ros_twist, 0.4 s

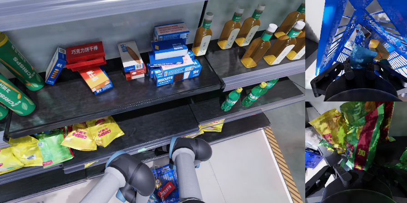R 590 -100 260, 49 72 -49, 55 -69 -47, 85. L 262 6 169, -38 -27 -89, 60 -80 -2, 46. Camera 159 -6 1631, 51 -15 -85, -28 -96 0

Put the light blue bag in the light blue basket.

right_twist: {linear: {x: -0.034, y: 0.022, z: 0.028}, angular: {x: 0.00, y: 0.00, z: 0.00}}
right_gripper: {position: 0.085}
left_twist: {linear: {x: 0.000, y: 0.000, z: -0.002}, angular: {x: 0.00, y: 0.01, z: 0.01}}
left_gripper: {position: 0.068}
